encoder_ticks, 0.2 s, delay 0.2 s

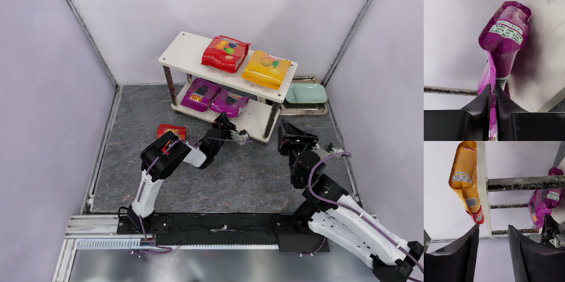R joints 43 32 34 -6 49 94, 255 -209 326, 99 -10 -5, -5 1 -100, 39. L joints -45 124 57 66 -16 77, 444 -22 133, 88 -48 -3, -14 -19 -97, 3. Camera -167 11 973, 50 2 -87, 0 -100 -3
2535,2414,2432,1982,2607,3114,39,1536,3462,2698,2796,1861,2923,3

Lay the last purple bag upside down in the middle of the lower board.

2535,2414,2432,1982,2607,3114,40,1540,3482,2677,2752,1859,2919,22
